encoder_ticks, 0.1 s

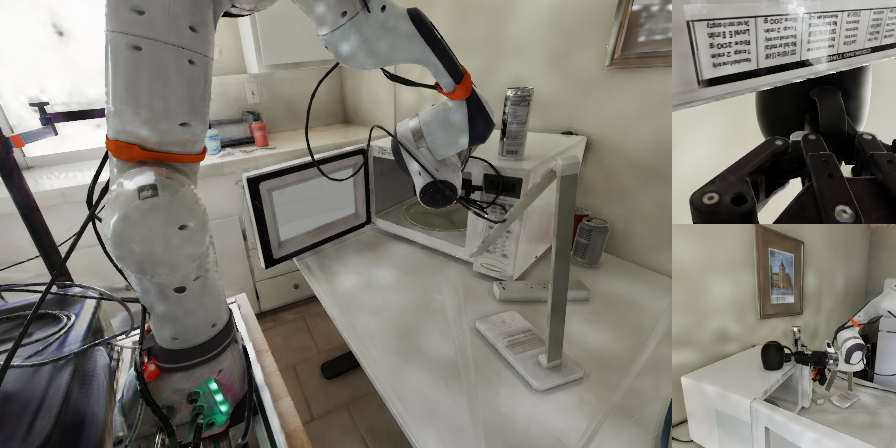R joints 3 17 2 -127 134 108 -156, 677 218 358, 67 73 13, -74 67 0, 18. Camera 48 -470 535, 37 83 -42, 90 -44 -8
2082,2236,2066,606,3570,3281,269,18

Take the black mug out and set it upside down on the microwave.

2081,2235,2066,606,3570,3282,269,6
